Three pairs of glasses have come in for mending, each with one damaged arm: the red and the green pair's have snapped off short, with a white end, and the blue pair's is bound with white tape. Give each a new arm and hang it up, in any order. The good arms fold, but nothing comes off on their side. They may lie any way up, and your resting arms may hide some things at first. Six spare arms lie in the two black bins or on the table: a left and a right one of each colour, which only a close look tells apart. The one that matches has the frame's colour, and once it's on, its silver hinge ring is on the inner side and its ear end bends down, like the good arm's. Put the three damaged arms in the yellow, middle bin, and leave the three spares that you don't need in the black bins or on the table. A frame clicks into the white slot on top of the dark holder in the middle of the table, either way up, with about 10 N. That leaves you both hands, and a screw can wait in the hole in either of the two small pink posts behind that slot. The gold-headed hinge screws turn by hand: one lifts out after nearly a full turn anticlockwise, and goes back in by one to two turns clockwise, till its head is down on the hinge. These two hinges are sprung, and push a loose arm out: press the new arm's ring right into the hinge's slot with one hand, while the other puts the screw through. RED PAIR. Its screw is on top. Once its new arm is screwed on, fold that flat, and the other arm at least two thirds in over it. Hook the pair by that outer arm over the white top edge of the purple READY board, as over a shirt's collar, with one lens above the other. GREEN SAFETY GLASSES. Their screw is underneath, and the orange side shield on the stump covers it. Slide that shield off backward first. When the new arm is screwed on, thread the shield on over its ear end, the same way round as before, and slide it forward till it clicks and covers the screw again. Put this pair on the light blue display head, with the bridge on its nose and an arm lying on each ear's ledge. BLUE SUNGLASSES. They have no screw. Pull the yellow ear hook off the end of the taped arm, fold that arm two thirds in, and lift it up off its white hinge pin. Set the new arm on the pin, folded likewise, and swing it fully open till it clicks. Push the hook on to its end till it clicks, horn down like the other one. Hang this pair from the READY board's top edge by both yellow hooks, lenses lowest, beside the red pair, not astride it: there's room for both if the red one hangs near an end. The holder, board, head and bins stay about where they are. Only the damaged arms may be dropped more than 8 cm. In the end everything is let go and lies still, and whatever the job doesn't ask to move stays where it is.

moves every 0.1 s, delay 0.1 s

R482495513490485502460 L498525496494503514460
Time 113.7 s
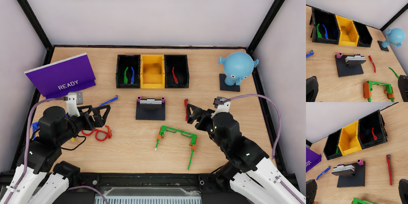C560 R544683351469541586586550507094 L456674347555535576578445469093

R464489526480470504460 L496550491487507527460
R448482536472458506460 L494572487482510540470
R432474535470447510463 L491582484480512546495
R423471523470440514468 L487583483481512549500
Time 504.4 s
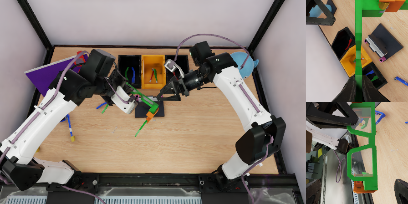C560 R507665352412543479517569570084 L484665358556574537445566449007

R500503501
R500503502
R500502501
hold
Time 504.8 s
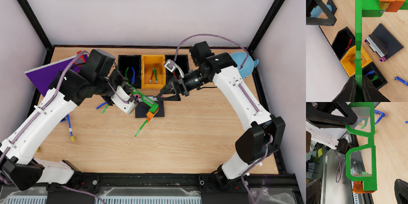C560 R507665352412543479517569570084 L484665358556574537445566449007

hold
R492507501
R485512500502500499500
R482515501
R481516498
R483512499
R485509499
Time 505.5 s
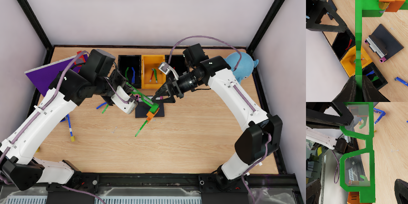C560 R503669352413544477516569571084 L484665358556574537445566449007

R490505499
R492502499502502501500
R493501498502502501500
R491502496
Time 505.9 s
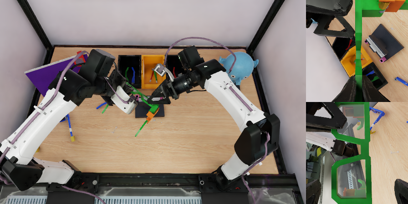C560 R499671353413544478517569570084 L484665357556574537445567449007

R490503494
R490502495
R494501496
R497499497
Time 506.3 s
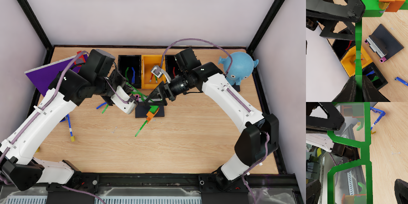C560 R497673352413544478517569570084 L484665357556574537445567449007

R499498498
R499498497
R500498496
R500498497
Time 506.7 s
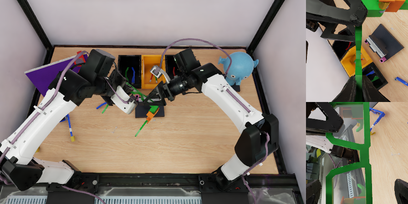C560 R496673352413544479517569570084 L484665357556574537445567449007

R500498498
hold
R499502500
R500503500500500499460
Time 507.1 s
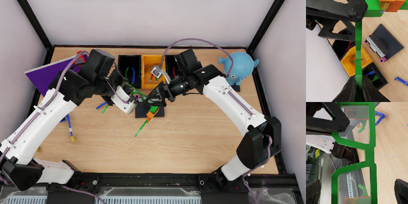C560 R496672351412543480517568571084 L484665357556574537445567449007

R500502500500500499460
R500501500500500500460
R501503502500501499460
R501503502500501499460
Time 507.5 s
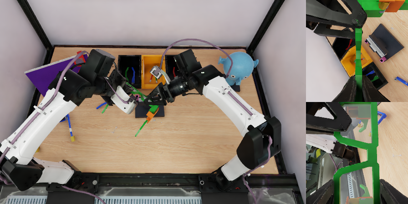C560 R496672351412543479517568571048 L484665358556574537445567449007

R501503502500501499460
R501503502
R501502502
R501502502
R501502502
R501502502
R500502501
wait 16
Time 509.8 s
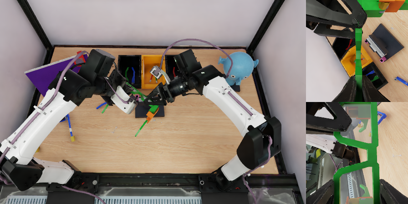C560 R496672351412543479517568571048 L484665358556574537445567449007

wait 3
L501500500500500500518
L501500500500500500518
L501500500500500500516
R498491496499497504490 L499503500
R498489495499496505490 L488491494
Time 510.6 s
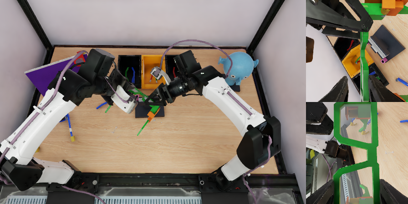C560 R497675352414548483523566571048 L484664358557573537446568450023

R497488494499496506490 L478479487
R497487493499496506490 L465476483498498503500
R497487493499496506490 L455482479495496504500
R521488501514497499490 L441512484488490506500
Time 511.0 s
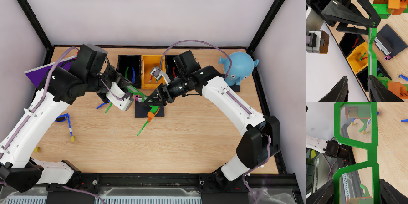C560 R496675352413547482521567571048 L478653356559570541451571450023

R545491509529499492490 L434539490481486508500
R567492515542501486490 L429558495477482508500
R580492518551503481490 L430569496474482508500
R582494515554502478490 L432570495473482507500
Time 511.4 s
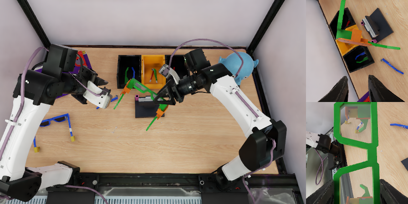C560 R508673355416553492524550583048 L460658356549575544460564434023

R581501515553502475490 L434565495475483506500
R581510517551503473490 L435563493475483505512
R582515519549503472490 L435563493475483504512
R582512522550503472490 L435565493473483503508
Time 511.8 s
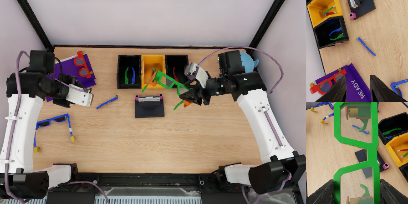C560 R531670359426562526533499594048 L437673359536584541478550416031

R581505526553502473490 L435565493473483502500
R579500528555502473490 L436564492473483502500
R577497528555501473490 L435564491473482502500
R574493528555499473490 L433563490474481503500
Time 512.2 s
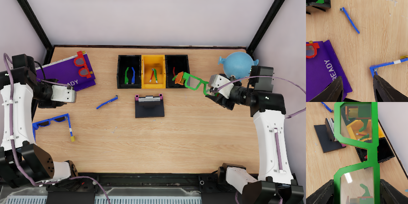C560 R557673364443558558534452581048 L417687362527591531500532405035

R572488528556498473490 L432563490474481503500
R571485527557497472490 L432562490474481504500
R570482525558497472490 L432560490474480503500
R566481526554497473490 L451553491479485503500
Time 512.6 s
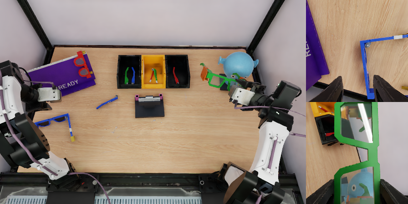C560 R581675371456535583524416548048 L396704363521596518521513403035

R562481527550497474490 L468545491485489503500
R552487530539498479490 L488530488489495503500
R547495533529499483490 L498520485491498501500
R540502533520501488490 L503518481489500499500
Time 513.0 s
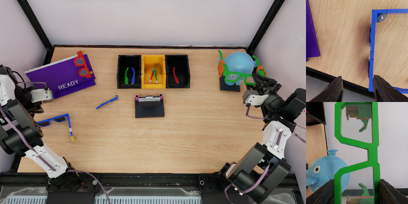C560 R598675379458511590509402516048 L384713365515598514532508406035

R533505532514502491490 L506518479489500498500
R521502526511503492490 L507518478488500497500
R516499523510504492490 L507518478488500497500
R512506520508505494490 L506515481490501497500
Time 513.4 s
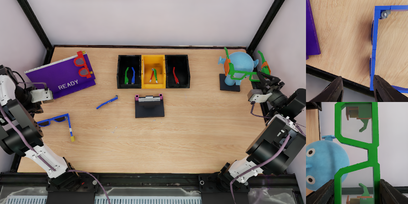C560 R606682387456504590504400507048 L383714365514598513533507406035

R509513521506505497490 L505510486492501498500
R508517522505505498490 L504504490495501498500
R509518522504506498490 L503501495
R509518522504507498490 L502500497
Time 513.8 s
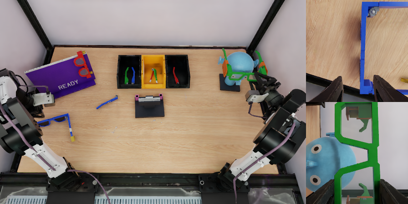C560 R607690392454503589502400504048 L384717361516599505533500406035

R510518522504507498490
R510508518504507498490
R511499514504508498490
R511489510505508497490
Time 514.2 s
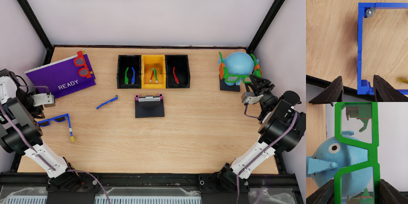C560 R607698395453503588502400505048 L384717361516599504533499406035

R510487509505508497490
R509489509504507498490
R509490509503507499490
R509491508502506499490
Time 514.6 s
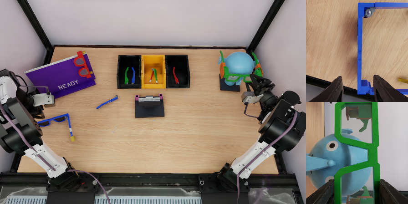C560 R607697396455502589500400502048 L384717361516599504532499405035

R507494506501506500490
R505497503500504500490
R503499501
hold
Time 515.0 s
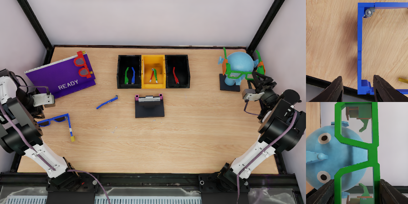C560 R609696398459501591500400501048 L384717361516599504532499405035

hold
hold
R499499499
R499499499
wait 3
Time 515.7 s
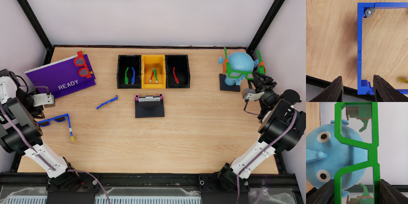C560 R610695398460501592500400501048 L385717361516599504532499405035

hold
hold
hold
hold
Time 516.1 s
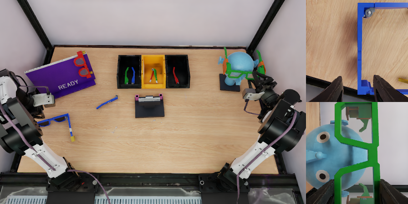C560 R610695398460501592500400501048 L385717361516599504532499405035

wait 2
R500503499
R500506499
R499509499500498500490
R499510499
R500512500
R501515501
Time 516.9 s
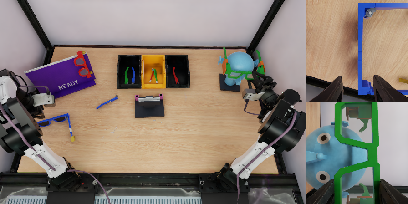C560 R609695398459501591499400501048 L385717361516599505532499405035

R501517502
R501517502
R501516503
R501514503
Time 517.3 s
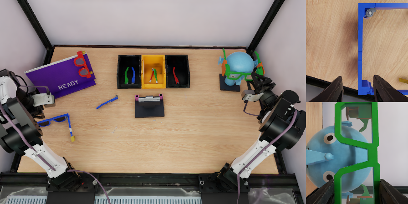C560 R609698398459502591500400502048 L385717361516599505532499405035

R500515503
R500515503
R500514504
R500515504
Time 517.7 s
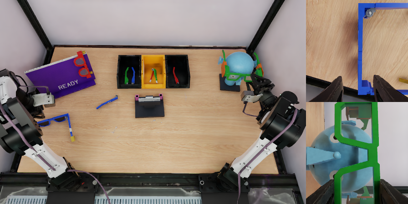C560 R610700399459502591500400502048 L385717361516599505532499405035

R500515504
R499513504
R499513504
R499514504
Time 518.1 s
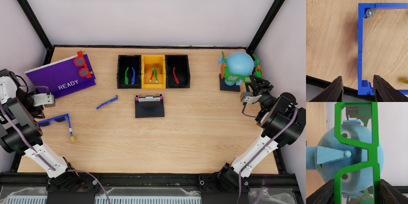C560 R610703399458502591500400502048 L385717361516599505532499405035

R499514504
R499515504
R499514504
R499513504
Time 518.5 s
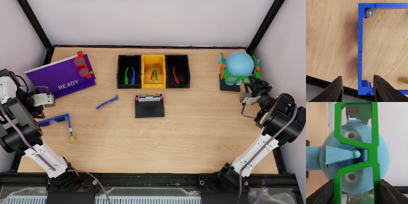C560 R610706399458502591500400502048 L385717361516599505532499405035

R499511503
R499508503
R499506502
R499506502
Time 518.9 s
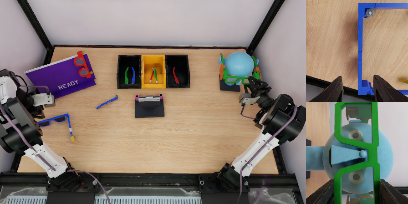C560 R610707400458502591500400502048 L385717361516599505532499405035

R499507502
R499507502
R499505502
R500502501
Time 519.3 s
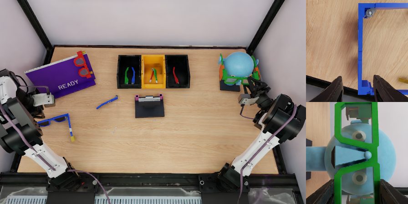C560 R609708400458501591499400501048 L385717361516599505532499405035

hold
hold
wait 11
R500502500 L503512500501500500500
R500504500 L507525500502500499500
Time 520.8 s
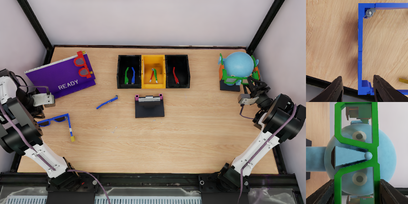C560 R609708400458501591499400500048 L385717361516599505532499405035

R500503500500500501514 L508531500
R500503500 L505529505503500500500
R500503500 L502524511505500502500
R499500499500500500491 L502524512504500502500
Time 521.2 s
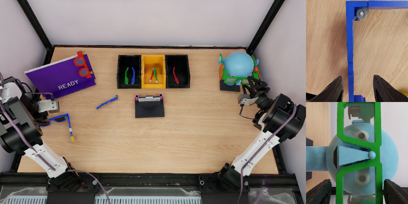C560 R609709400458501591499400501060 L387726358518598503532497405035

R499498499501499500506 L502517510503500501500
R499498499501499500509 L500509509
R498499499500499500510 L499502508503499501500
R499499499 L500499506
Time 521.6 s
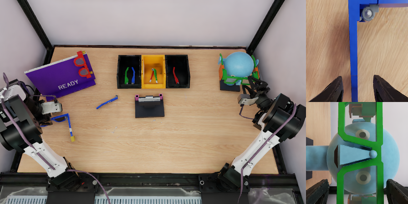C560 R610709400459501591500400501066 L387732360517598505531499405035

L502499504
L502499503
L502499501
hold
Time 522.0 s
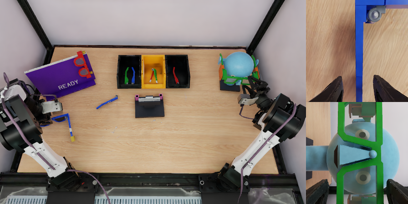C560 R610709400459501591500400501066 L387732361517598506532501405035

R504499490
R508500481
R511500475
R512500472
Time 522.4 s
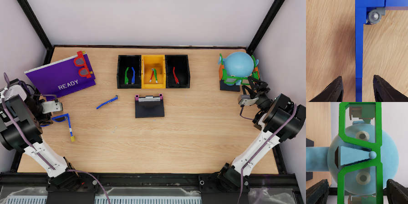C560 R610710399457501590500400501066 L388732361517598506532500405035

R509497475
R503494482
R501493484502499498500 L500499500500500500465
R501494486 L500499500500500500465
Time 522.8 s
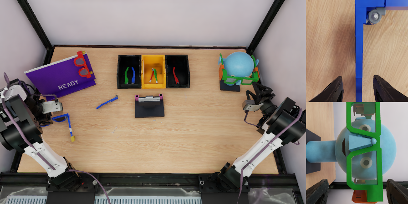C560 R613711393458502591501400502066 L388732361517598506532500405028

R503495485 L500499500500500500479
R504495485 L500499500500500500494
R503495485 L500499500500500500494
R503494485 L500499500500500500494
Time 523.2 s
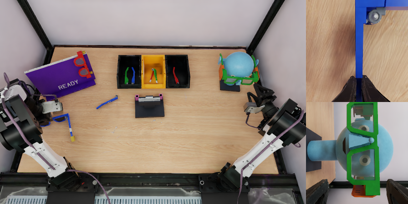C560 R615711390458501591501400502066 L388732361517598506532500405007

R502495487
R501495490
R500496493
R499496494
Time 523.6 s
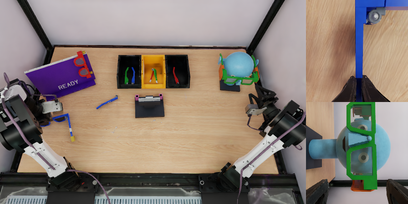C560 R615710388457501590501400501066 L388732361517598506532500405007

R499496494
R499496494
R500496495
R501497497
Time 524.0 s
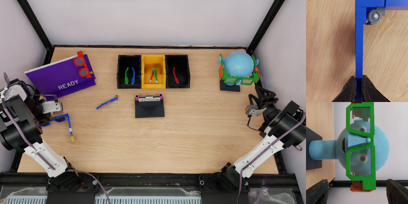C560 R615710387457501590501400501066 L388732361517598506532500405007

hold
hold
hold
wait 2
R479497492490504508464 L499488501
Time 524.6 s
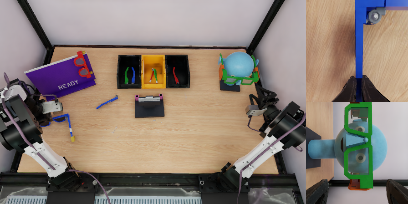C560 R615709387458501591500400501066 L388732361518598506532500405007

R459494483480509517464 L499476501
R442490476471513525477 L506462502
R438491478466515528500 L511451504
R441504479460518534500 L535457505501502501494
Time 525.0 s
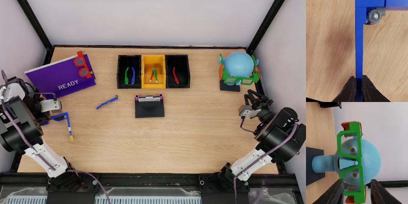C560 R602701380462507592509401511031 L388726361517598506532500405007

R444518477454521539500 L557467504
R445527473450522542500 L573478504498502499494
R445530470447524542500 L577484503497500498494
R447532468445525541500 L574489500496498497494
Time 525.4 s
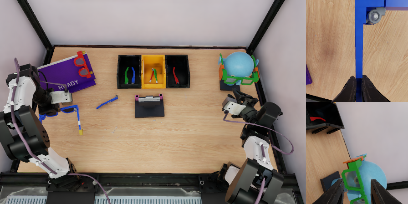C560 R580694374467522592535412533031 L405714364516598509525505403007

R448525468446525539500 L572491500495497498494
R451515469448527536500 L572491503496497498494
R452511468449528533500 L572490507497497499494
R452506467451529531500 L571486513500496499494
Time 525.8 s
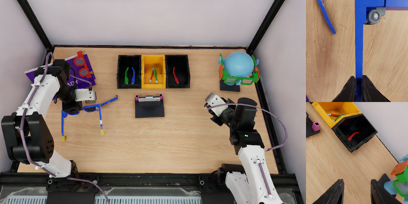C560 R558695364464548580564451559031 L430711364517598504519500402007

R452501469453530529500 L570484518501496500494
R473504480465526520500 L570487520500497500494
R492506490477521512500 L570491520498497501494
R507506498487516505500 L570493521499498501494
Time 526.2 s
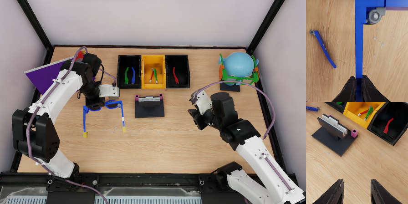C560 R541695355459567562580493560031 L454705366519598503515500401007

R507501502494511502500 L570493521500498502494
R504498504497507501500 L569494522500499502494
R503495505499505500500 L567495523500500502494
R501494505 L566500528500502503494
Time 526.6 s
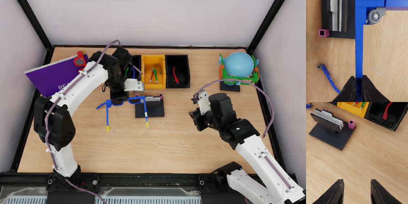C560 R543697353464571560586500552031 L478701370520598502511499401007

R500494505 L564506531500504503494
R499498503 L546517530500504504494
L527528525500502504494
L506525515499500505494
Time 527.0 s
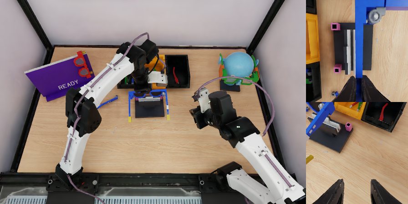C560 R543696355465571561587500549031 L498701379521598501505500400007

L500515511501499503494
L501506512503499502494
L501504512504499501494
L501504512504499501494
